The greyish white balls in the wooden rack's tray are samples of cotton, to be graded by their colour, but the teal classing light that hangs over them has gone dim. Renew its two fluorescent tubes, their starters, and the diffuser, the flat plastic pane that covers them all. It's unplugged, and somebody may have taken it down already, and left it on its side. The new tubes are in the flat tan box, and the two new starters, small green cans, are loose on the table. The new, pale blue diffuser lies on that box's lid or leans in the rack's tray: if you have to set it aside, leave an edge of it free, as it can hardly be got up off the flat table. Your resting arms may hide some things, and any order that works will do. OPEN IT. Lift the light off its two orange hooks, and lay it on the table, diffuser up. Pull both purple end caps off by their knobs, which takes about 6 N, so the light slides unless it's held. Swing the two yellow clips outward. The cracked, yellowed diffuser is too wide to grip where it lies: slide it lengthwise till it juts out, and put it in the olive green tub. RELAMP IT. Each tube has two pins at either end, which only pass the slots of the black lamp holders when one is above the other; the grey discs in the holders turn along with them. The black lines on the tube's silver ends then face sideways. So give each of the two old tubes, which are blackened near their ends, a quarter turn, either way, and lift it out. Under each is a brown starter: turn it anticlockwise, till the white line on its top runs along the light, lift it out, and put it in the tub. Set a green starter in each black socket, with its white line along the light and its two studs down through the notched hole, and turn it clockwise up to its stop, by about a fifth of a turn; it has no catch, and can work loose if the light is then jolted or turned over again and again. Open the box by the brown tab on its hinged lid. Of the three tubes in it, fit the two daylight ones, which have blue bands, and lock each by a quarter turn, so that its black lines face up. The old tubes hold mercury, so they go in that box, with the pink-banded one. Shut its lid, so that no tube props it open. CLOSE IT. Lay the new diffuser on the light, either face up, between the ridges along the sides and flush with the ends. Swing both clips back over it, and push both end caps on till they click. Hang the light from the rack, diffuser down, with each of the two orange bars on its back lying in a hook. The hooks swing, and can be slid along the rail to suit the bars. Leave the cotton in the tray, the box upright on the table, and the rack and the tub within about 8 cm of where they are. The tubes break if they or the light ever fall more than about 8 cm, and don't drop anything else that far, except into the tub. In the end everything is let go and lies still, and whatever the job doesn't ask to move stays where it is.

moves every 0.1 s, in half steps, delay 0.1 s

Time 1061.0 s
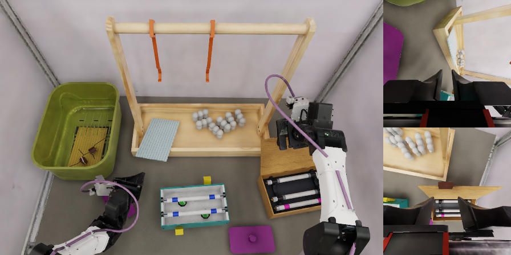C560 R581710359490581558598498520067 L451739338505538592525410536026

R496462520516502506500 L525484560524474471500
R497464516513502506500 L523478548519480477500
R496466515513502506500 L519464547522482477500
R496466515513502506500 L514462546522482479500
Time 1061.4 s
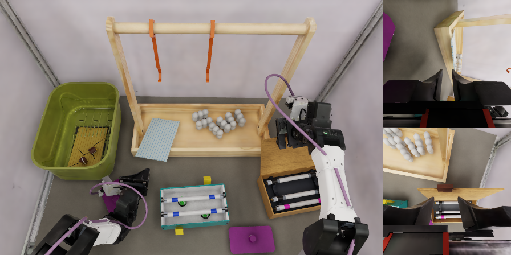C560 R581711360490580559598499519067 L455744343500535594514407534026

R497466513512502505500 L517478542517484483500
R497468510510500503500 L515488536513486487500
R499474507509500502500 L511482530513488487500
R500486500 L510480529513488487500
